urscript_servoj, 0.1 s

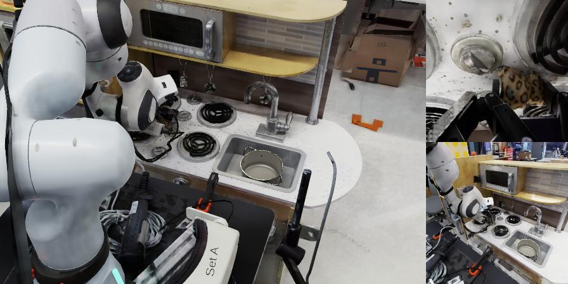R joints 28 71 -10 -96 14 194 14, 679 182 18, 50 1 -87, 3 100 3, 50. Camera -326 -386 974, 68 27 -68, 37 -93 0
servoj([0.4844, 1.2306, -0.1667, -1.6830, 0.2494, 3.3930, 0.2448])
rq_move(104)

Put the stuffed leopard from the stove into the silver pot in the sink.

servoj([0.4800, 1.2145, -0.1637, -1.7025, 0.2463, 3.3966, 0.2413])
rq_move(226)
